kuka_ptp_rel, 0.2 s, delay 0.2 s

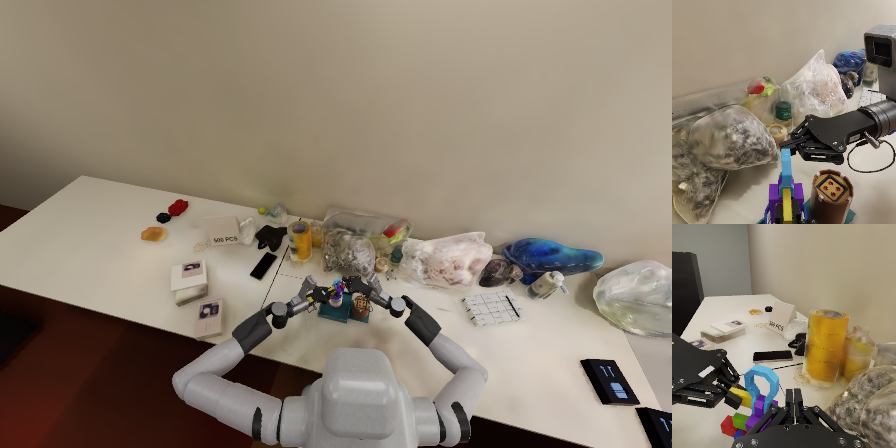R joints 36 43 -54 -95 51 0 16, 514 19 247, 53 85 -8, 85 -53 0, 0. L joints -50 67 72 -113 -66 9 -7, 470 79 224, 57 -73 -37, -79 -62 1, 9. Camera -42 72 1269, 65 -1 -76, 0 -100 2

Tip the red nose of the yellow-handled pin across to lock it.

R: PTP_REL {A1 -0.38, A2 -0.53, A3 -0.46, A4 1.08, A5 -0.56, A6 -1.00, A7 0.13}
L: GRIP(0.0)
